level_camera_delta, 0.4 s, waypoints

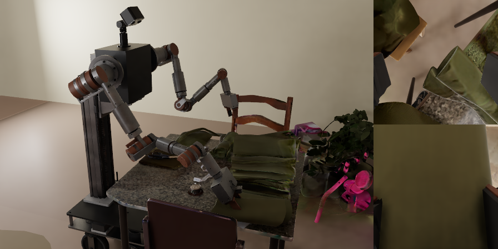R 208 803 1259, 57 81 -16, -28 1 -96, 52. L 297 746 2224, 26 96 -8, 33 -17 -93, 72. Camera 900, 0 34 94, 100 0 0

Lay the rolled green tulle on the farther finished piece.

R539428570508485490459 L500500500500500500500
